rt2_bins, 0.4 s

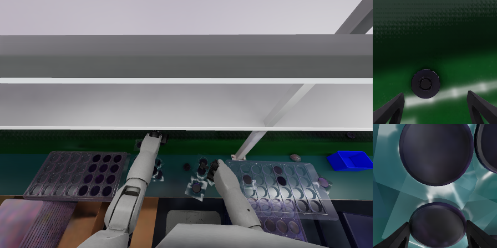R 395 -113 25, 0 2 -100, 91 -42 -1, 63. L 650 262 96, 44 -7 -90, -18 -98 -2, 71. Base. Camera 164 59 1012, 56 2 -83, 2 -100 -1

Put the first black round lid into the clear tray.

0 129 130 152 132 126 125 113 96 92 122 125 131 124 40 128 128 128
